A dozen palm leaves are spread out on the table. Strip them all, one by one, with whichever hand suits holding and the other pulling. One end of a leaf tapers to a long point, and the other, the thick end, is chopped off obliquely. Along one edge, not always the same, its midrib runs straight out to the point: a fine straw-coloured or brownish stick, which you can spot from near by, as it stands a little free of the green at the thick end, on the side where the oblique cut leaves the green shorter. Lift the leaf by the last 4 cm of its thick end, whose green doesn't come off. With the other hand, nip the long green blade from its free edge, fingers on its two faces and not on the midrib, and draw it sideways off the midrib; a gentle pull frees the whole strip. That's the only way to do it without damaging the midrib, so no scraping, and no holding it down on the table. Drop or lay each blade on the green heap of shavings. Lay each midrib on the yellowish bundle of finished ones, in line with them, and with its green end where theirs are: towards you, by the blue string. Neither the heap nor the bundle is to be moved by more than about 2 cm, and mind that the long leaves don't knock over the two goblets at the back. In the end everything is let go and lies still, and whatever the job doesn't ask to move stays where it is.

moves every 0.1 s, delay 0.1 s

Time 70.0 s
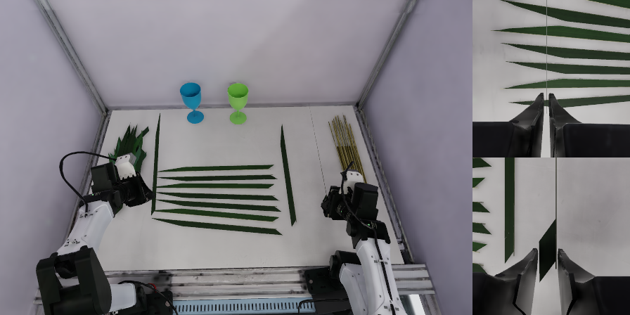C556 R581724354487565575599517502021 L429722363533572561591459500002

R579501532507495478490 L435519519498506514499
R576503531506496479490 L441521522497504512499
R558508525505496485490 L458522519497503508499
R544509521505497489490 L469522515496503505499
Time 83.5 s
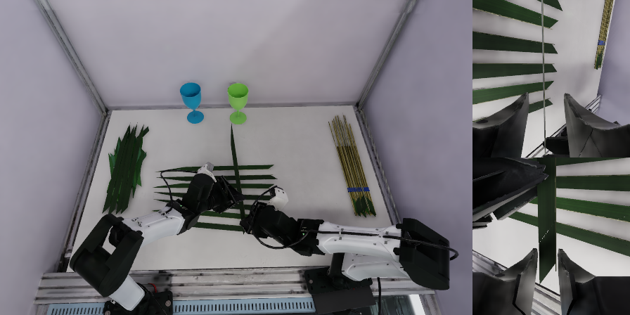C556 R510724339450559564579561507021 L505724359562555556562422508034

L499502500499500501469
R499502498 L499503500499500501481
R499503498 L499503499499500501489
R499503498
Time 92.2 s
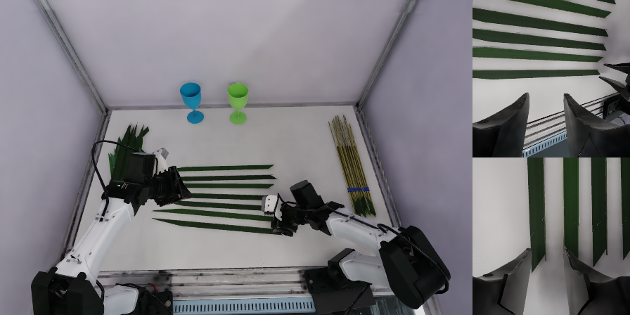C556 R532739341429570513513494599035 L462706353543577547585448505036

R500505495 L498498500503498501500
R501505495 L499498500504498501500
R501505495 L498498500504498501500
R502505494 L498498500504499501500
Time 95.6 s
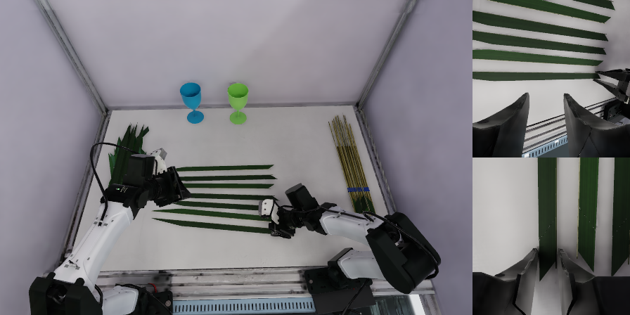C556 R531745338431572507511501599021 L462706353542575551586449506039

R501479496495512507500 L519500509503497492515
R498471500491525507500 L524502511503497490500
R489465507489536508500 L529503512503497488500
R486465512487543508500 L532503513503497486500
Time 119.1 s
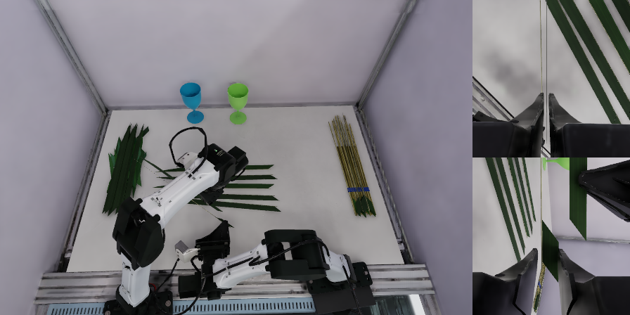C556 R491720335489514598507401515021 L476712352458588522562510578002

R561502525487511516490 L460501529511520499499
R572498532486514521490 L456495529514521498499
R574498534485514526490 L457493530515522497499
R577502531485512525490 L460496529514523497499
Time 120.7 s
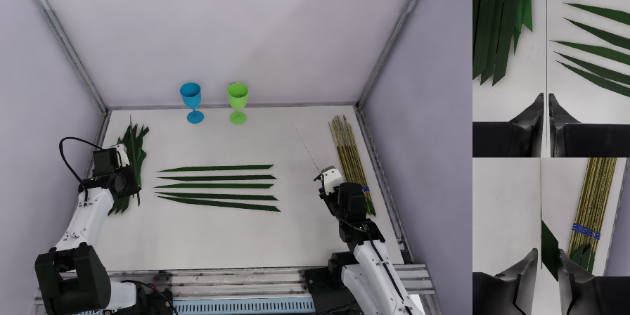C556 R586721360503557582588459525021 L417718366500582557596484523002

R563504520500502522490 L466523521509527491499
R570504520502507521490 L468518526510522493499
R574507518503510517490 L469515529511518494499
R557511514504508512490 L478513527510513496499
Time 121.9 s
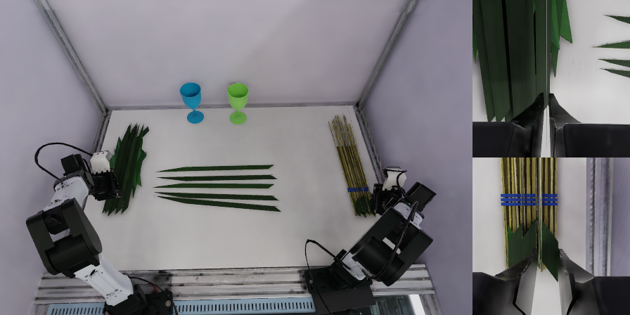C556 R623735362503567574600495500021 L400735370522583551596473503002

R503501504502498500490 L498495516509503498499
R503500504 L499496514508503498499
R502499503 L500496511507502498499
R502498503 L501496508505502499499
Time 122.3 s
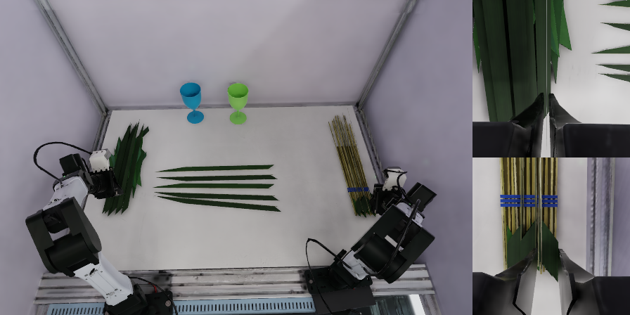C556 R624735362502566575600496501021 L399734372523581554596472501002

R502498502 L501497504
hold
hold
hold
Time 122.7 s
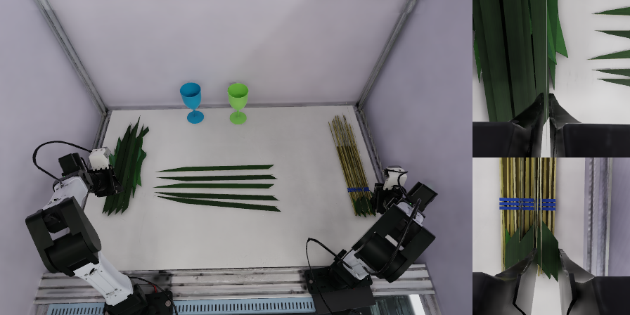C556 R624735363502565576600495502021 L399733374525578557596471497002

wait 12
R498508498498500503490 L500508498497499499499
R496515496496500505490 L501515497495500498499
R495518496495500506490 L502518496495500497499
R495516496496500505490 L502521496494500497499
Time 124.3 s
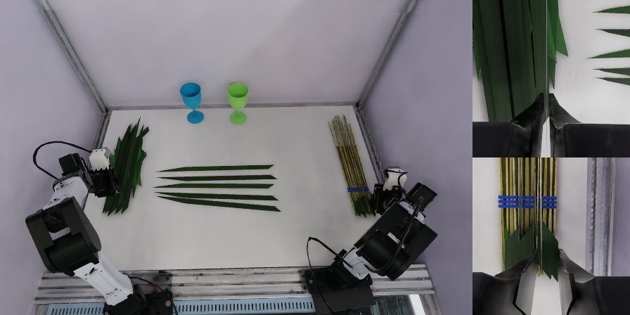C556 R624736363501566575600497502021 L399734374526578557596470498002

R496508498498500503514 L501516497496500498516
R497504499499500501507 L500510499497500499516
R498501499500500501505 L500506499498500499514
R498501499 L500506499
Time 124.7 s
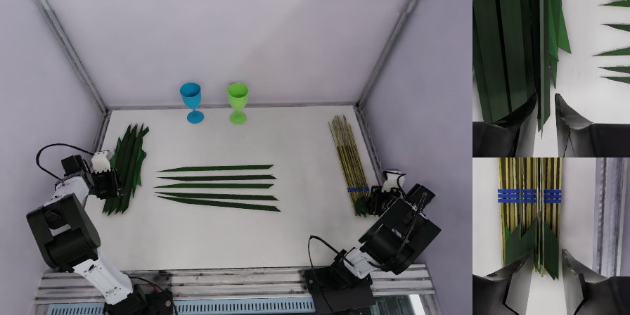C556 R623740362498569572600501502029 L400737373527580554595468499017

R498501499 L500506500
R498501499 L500506500
R498501499 L500505500
R497503494492501501500 L499502501500500500510
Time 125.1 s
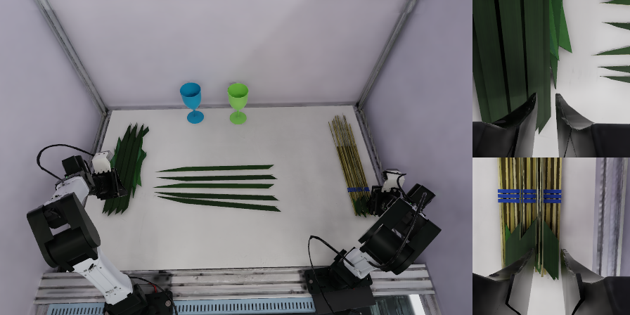C556 R623740362498569572600501502028 L400739373528580553595468499017

R495505489485502502500 L499500501500500500510
R494502491481501502500 L499497501500500500509
R493499494480499502500 L500496499
R483492495485493501508 L503489496498499499509
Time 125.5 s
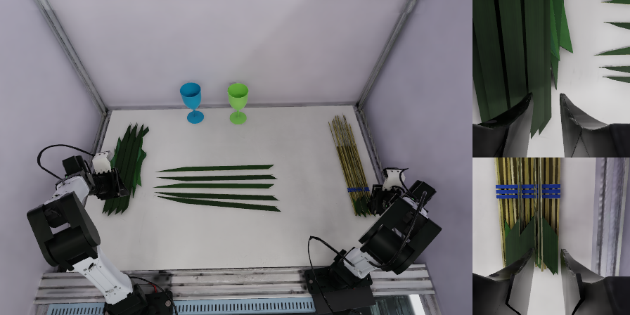C556 R624739361498575566600502501028 L400739373528581552595468499027

R476486493490489500508 L507482493497499498508
R460484491495481499507 L516469491497498497506
R450479492500473497500 L524457491498497496500
R439480495503467497500 L537448488500496496500
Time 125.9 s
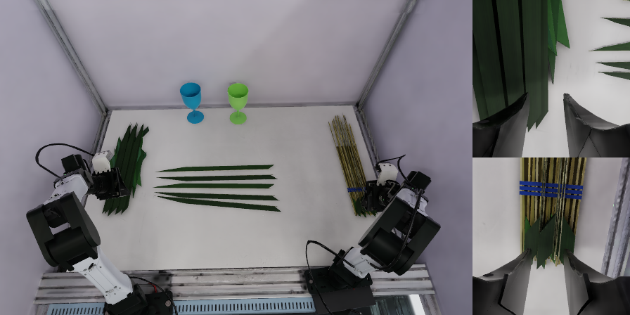C556 R617736361490580559599504512035 L401737371529582549594466502036

R430486495504463499500 L547444489502496495500
R423495494504461501500 L554450486501495494500
R421501491503461502500 L558461481499495493500
R420504491503462502500 L560474476496494491500
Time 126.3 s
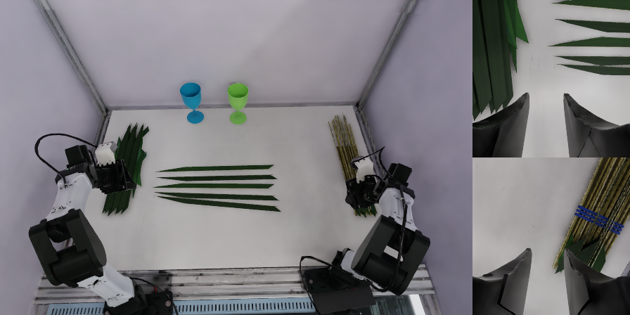C556 R598730363472577557589498546035 L413720370530579553593464501036

R421504493503463502500 L562483472494494491500
R419506495504463503500 L562486472495493491500
R420508497505463503500 L561486473495492491500
R418511498506463503500 L560486474496492491500
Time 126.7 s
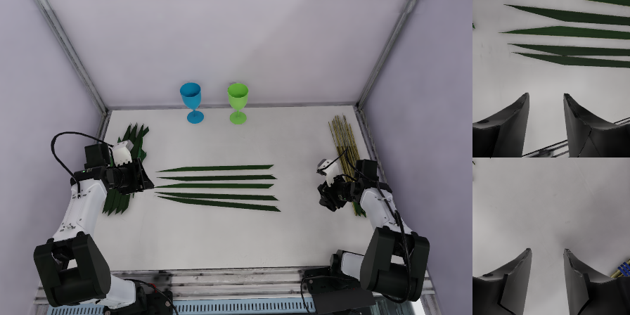C556 R577730363453576546568497573035 L429713366534578552591459502036

R416514499506463504500 L559486476497492491500
R419518498504467504500 L555490477497493492500
R424518498504471504500 L551493478498494493500
R439515499503479503500 L540495483499495494500
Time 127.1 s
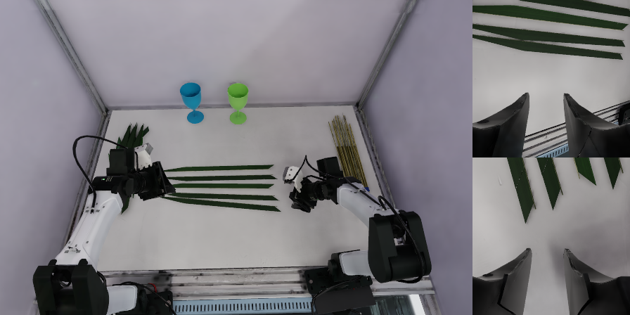C556 R551734362437573526535497594035 L448708359539577550588453504036

R451510501503485504500 L532497487500496495500
R467504504503491503500 L521499491500496497500
R477502504502495503500 L513501494501497498500
R485499502501497502500 L507502495501497499500
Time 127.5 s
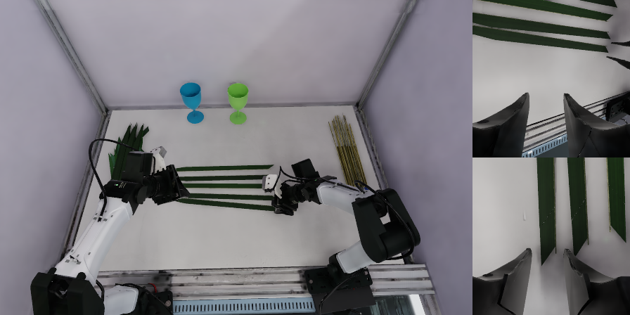C556 R535741359433573511514497599035 L460706354542576549586450504036

R490498502 L503502496
R492497501 L502502497
R493497501 L502502497
R494497500 L502502497
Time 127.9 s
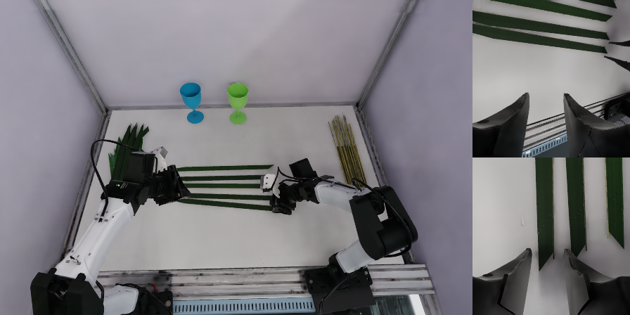C556 R534741360432573511513497599035 L461706354541577549586450506036

R494497500 L502502497
R494498500 L501501497
R496498500
R498499500
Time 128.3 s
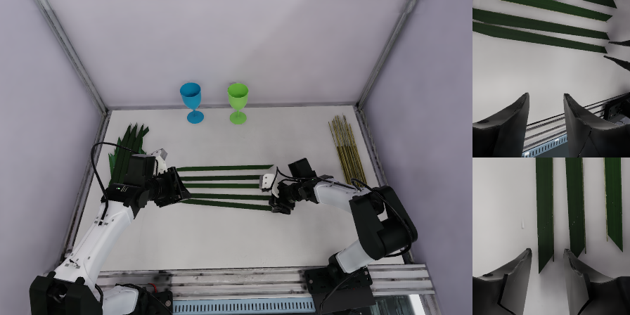C556 R533741360432572511512496599035 L462706353541576550586449506036

hold
hold
hold
hold
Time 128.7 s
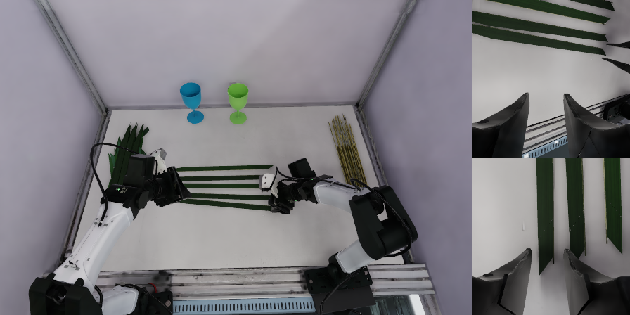C556 R532741360431572511512497599035 L462706353541575551586449506036

R502505499498501500500
R503509498497501499500
R503512497496501498500
R503512495496500498500
R503510496496500498500
R502508496497500498500
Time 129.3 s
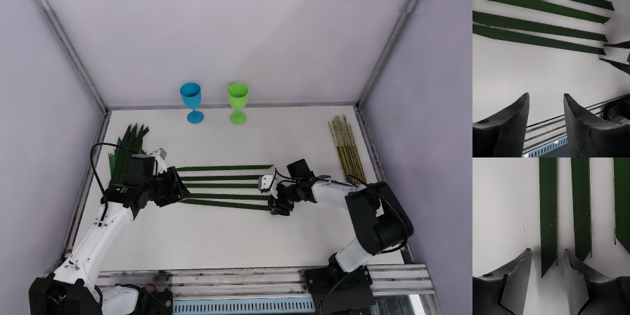C556 R532744359432573508512500599035 L462706353541575551586449506036

R502507496497500499500
R502507496
R503508496497500498500
R503510495496500498500
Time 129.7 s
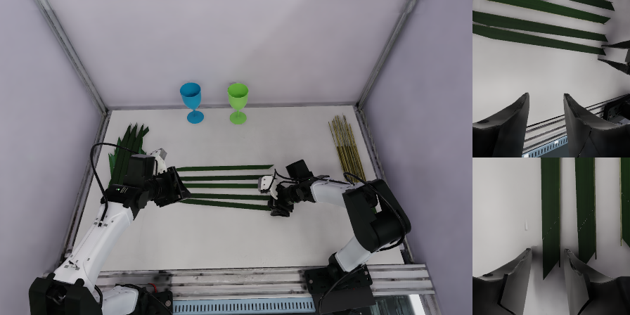C556 R532745359432573506512502599035 L462706353541575551586449506036

R504510494496500497495
R506510493496501497495
R507510491496501496493
R507510491496501496493
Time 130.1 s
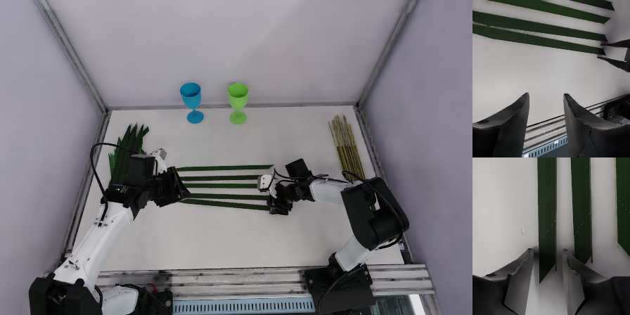C556 R531745360431572506511502599031 L462706353541575551586449506036

R507510490496501496493
R508510490496501496493
R508510490496501496493
R508510490496501496493
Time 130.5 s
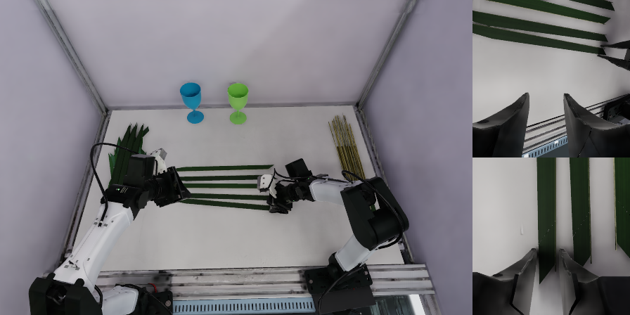C556 R531745360431572507511502599022 L462706353541575551586449506036

R508509490496501496493
R508509490496501496495
R508509490496501496495
R507496491498500504506 L505500503501500498521
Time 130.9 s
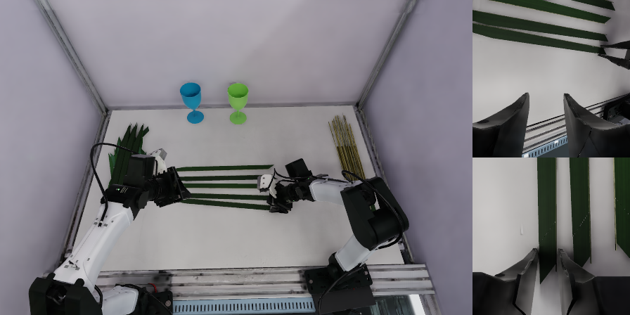C556 R531745360431572507511501599021 L462706353541575551586449506036

R506483493500499512500 L510500506502499495521
R501471490494507512500 L517501508502498493515
R495459490489516511500 L523500511503498490500
R482452497490526510500 L529499513504498488500
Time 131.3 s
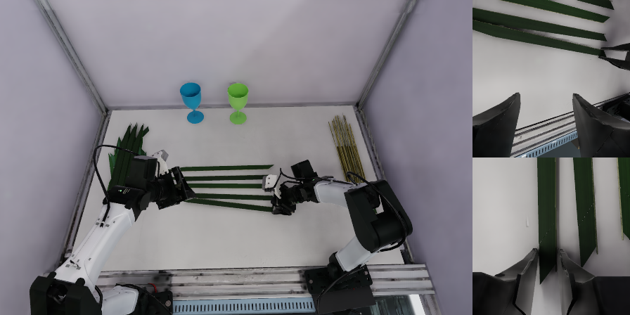C556 R534743358428569507516507598021 L464707353543575551584447507056

R476451503492535509500 L531499514504498487500
R474460501492539507500 L532499514504497486500
R476468501493542506500 L532498515505497486500
R479473503493544507500 L532498515505497485500
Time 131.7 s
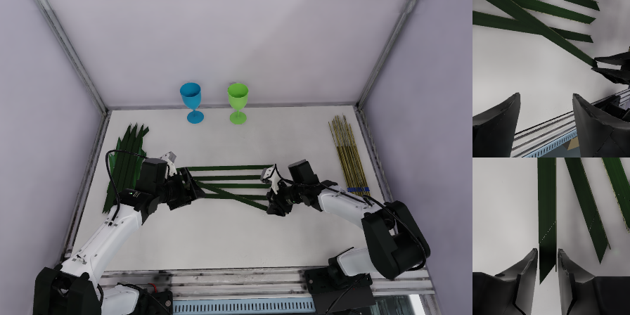C556 R529734355428567516537518591021 L471709354548571552580441508056

R481475504494544509500 L533497515505498485500
R480475506495545511500 L533497515506498486500
R480475506495544513500 L533497515506498486500
R479474505496544515500 L532498514506498487500
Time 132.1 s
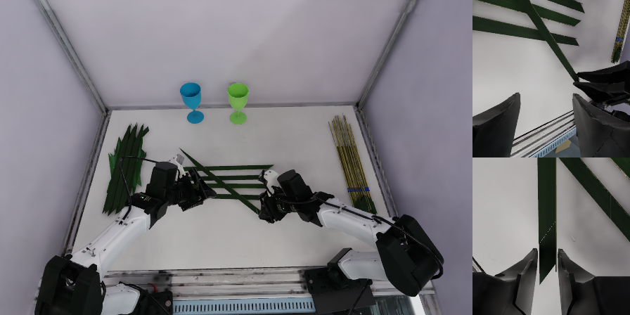C556 R522731349438571533569529567021 L480712355555565553572431509056

R479474505496544518500 L530498514506497488500
R479474503497543520500 L529499514505497489500
R479474502498542523500 L528500514505497490500
R480474501499538524500 L527503514505497492500
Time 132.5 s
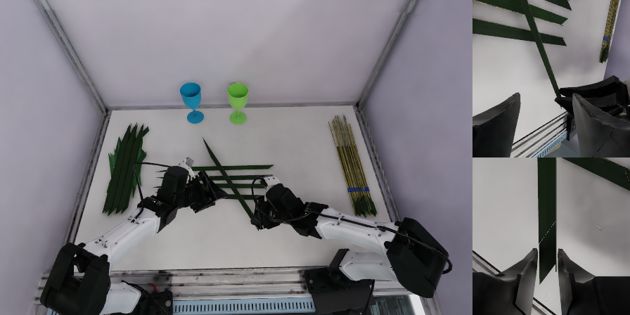C556 R517730343446571546584540537021 L489715356560559554566425509056

R481474501500535524500 L526507513505497494500
R483475503502528522500 L522506512505497496500
R485476504503522520500 L519504512505497496500
R488477506505515516500 L518504512505497497500
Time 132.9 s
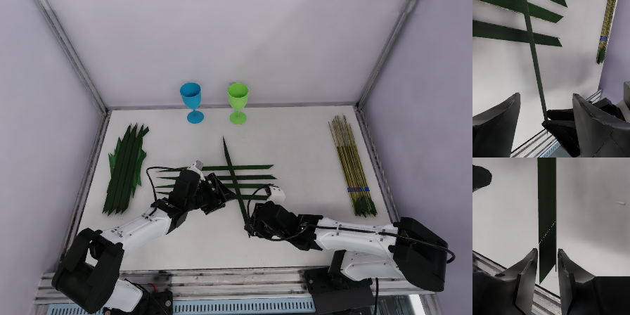C556 R513730338451568555585551513021 L497720356562558553563423509056

R490478507506510513500 L519505512505497497500
R491477510507507511500 L518507510504498498500
R492477511507505510500 L516507509503498498500
R492477512507504509500 L512502509503498498495
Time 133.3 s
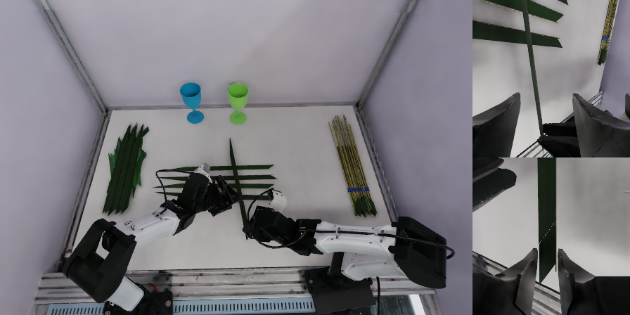C556 R512730336452567557583555506021 L502725356562558553563423510056

R492478511507504509500 L509498509504498498495
R492478511507504509500 L506494509504499498493
R492478511507504509500 L505492510504499498493
R493480510506503508500 L504492510504499498493
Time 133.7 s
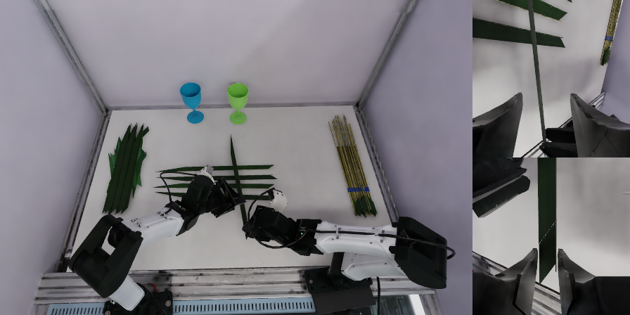C556 R511729337452565559582557505021 L503727356562558553563423510050

R495486507505502505500 L504492510504499498493
R497493503503501502500 L504491510504498498493
R499498501 L504491510504498498493
L504491509504499498495
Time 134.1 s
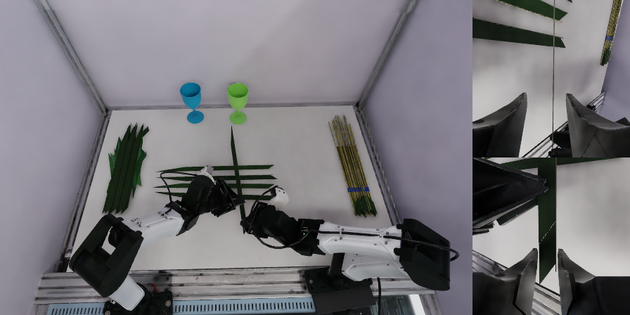C556 R510724339450559564579561506021 L503727357562558553563423510040

L504492508504499498500
L504492506503500498500
L503493505
L502494503
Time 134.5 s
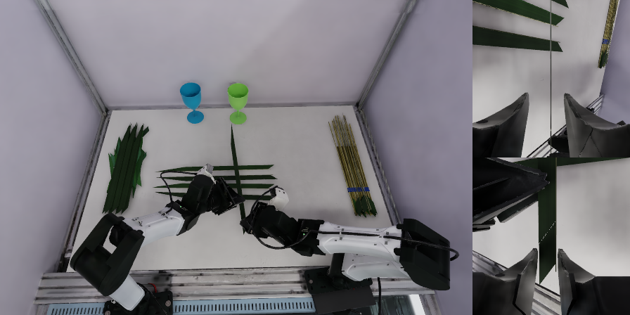C556 R510724339450558564579561506021 L504726358562556555562422509037

L501497502
hold
hold
hold
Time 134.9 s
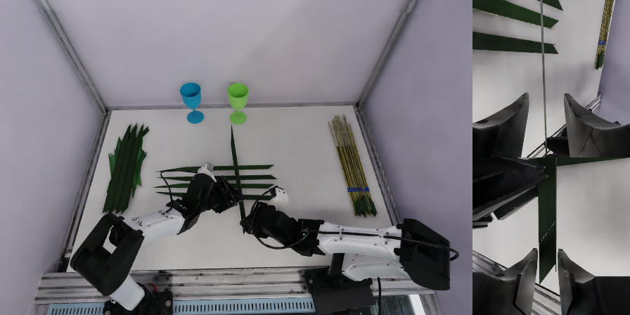C556 R510724339450558564579561506021 L505725359563555556562422508037

R500501499499499500490 L500502499499500501482
L500503500499500501482
L500503500499500501469
L499503499499499501481
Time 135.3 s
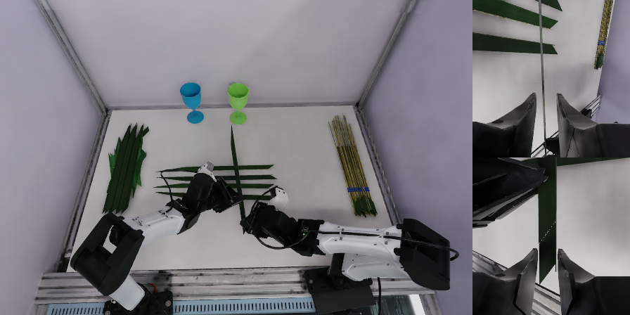C556 R510724339450558564579561506020 L505725359563554556562422508020

L499503498499500501489
R499501498
R499500498
R499501498
L496499497499501501499
L492498495498502501499
L484493494498503502499
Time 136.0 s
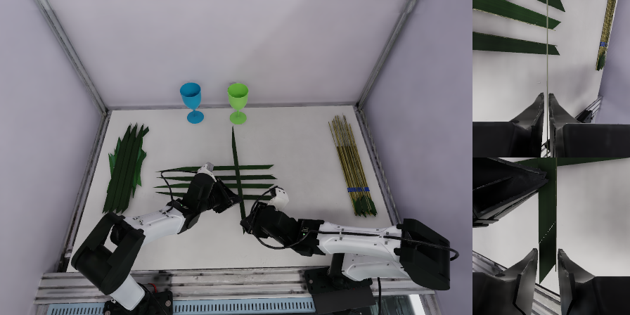C556 R510724339450558564579561506021 L504726359562556556562422509002

L477487491498504502499
R516504501502498493490 L459488493501506506499
R535510502503497486490 L444491496505509511499
R561513505504496479490 L426497499507509515499
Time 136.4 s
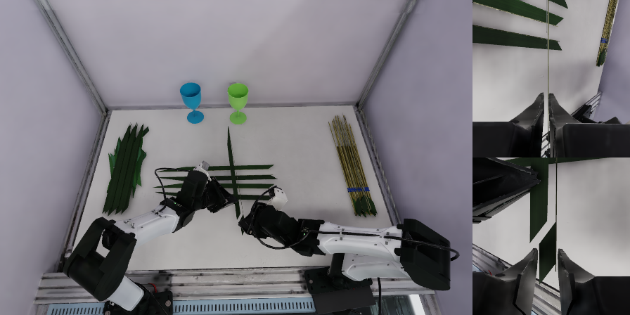C556 R509723338447558562578562509021 L498723359562557553563423509002

R578514507505496476490 L415503497506509517499
R587512510506495476490 L412508493503510518499
R589511510505493475490 L412509490502511518499
R588511512506493476490 L414509491501511517499
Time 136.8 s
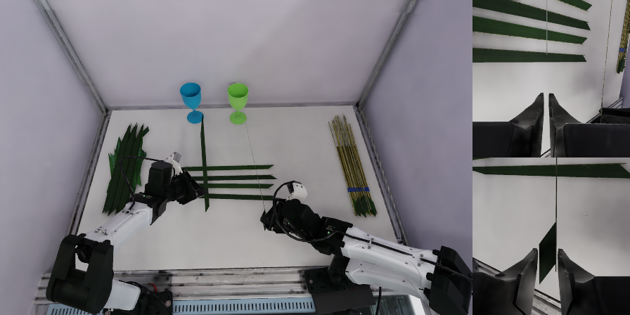C556 R529722343455560566585550513021 L472721364553562558574433504002

R585511513506492476490 L417503495503511516499
R582511514506492476490 L418499499504510516499
R579509516506492477490 L419501500503510516499
R580508518505493476490 L419508500500510515499
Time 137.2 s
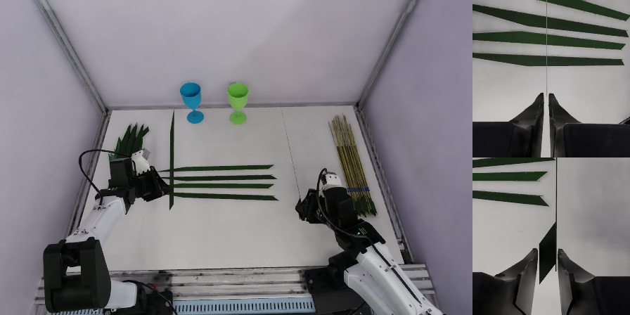C556 R558720351471560574594532511021 L443720367543567560584446501002

R581502523507493476490 L418513499498509515499
R584500526506495476490 L419516499497508514499
R588497530507496475490 L420516500497508514499
R584499531507497477490 L426518503498507512499
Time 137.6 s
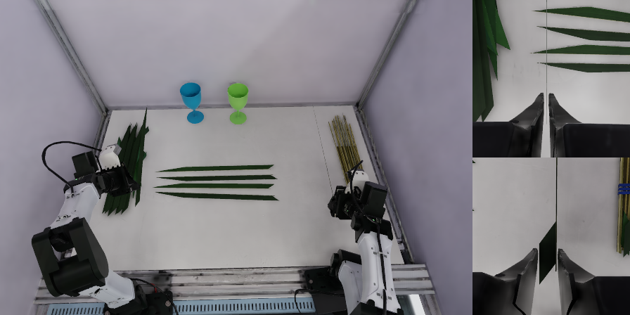C556 R587725355488567574599513503021 L414723371532573560592460500002

R580501531506498478490 L431520504498506510499
R562505526505498483490 L449523501497504506499
R548507522505499488490 L464524498496503503499
R530507515504499492490 L482521495496502500499
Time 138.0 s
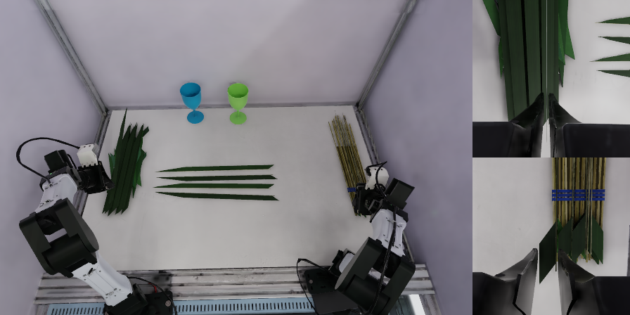C556 R608731360499570571600500501021 L392728375524577559596470499002

R519506509503500496490 L491517494496502499499
R511500507503500497490 L496510494497501499499
R508498505502500498490 L497505495
R506498504 L498503495
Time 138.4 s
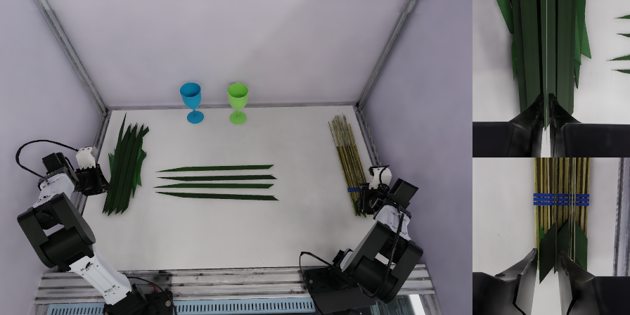C556 R612734362501570572600497502021 L389733375525578557596471498002

R505498503 L498503495
R505497503 L499503495
R505497503 L499503495
R505497503 L499503495
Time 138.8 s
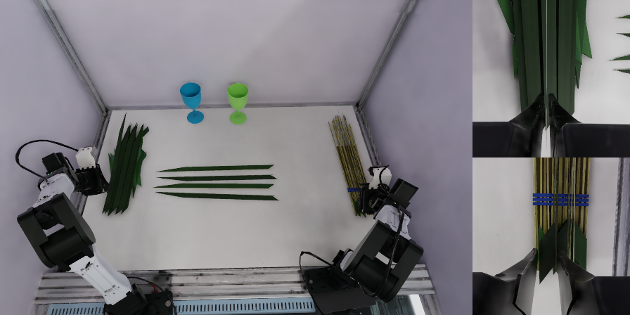C556 R613734362501570572600496502021 L389733375524578557596471498002

R504497503 L500503496
R503496503 L501502497
R501497502 L502501498
L502500499
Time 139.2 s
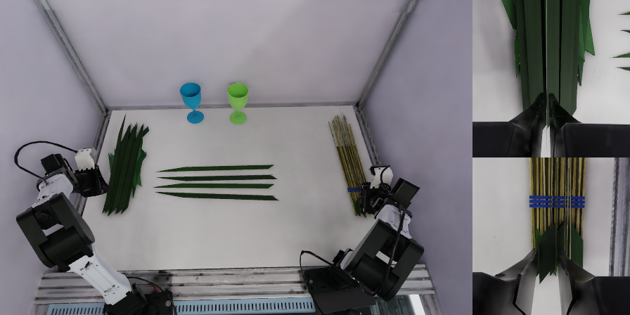C556 R614734362502569572600496502021 L388733374525579556596471499002

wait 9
R498508498498501502490 L502506499499500498499
R497515496495501504490 L503513498497500497499
R496518495494500505490 L503517498496500496499
R495520494494500506490 L503520497495500496499
